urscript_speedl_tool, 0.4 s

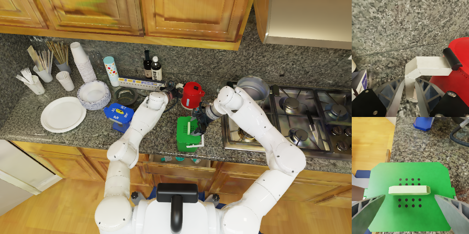R 93 954 571, -52 85 4, 5 -1 100, 78. L 21 1023 896, 38 48 79, 90 0 -43, 13. Camera 1113, 1 83 55, 100 -1 0

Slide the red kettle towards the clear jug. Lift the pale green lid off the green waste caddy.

speedl(in_tool([0.001, 0.000, 0.022, 0.00, 0.00, 0.00]), a=5) # right
rq_move(0) # right
speedl(in_tool([0.000, 0.000, 0.000, 0.00, 0.00, 0.00]), a=5) # left
rq_move(255) # left
